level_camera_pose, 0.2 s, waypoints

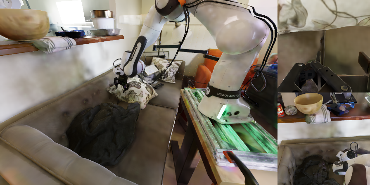R -163 464 850, -29 95 11, 88 31 -35, 70. Camera 681, 0 50 87, 100 0 0
R459616463471595511588531465070

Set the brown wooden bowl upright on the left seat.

R454593452468594512587534465070
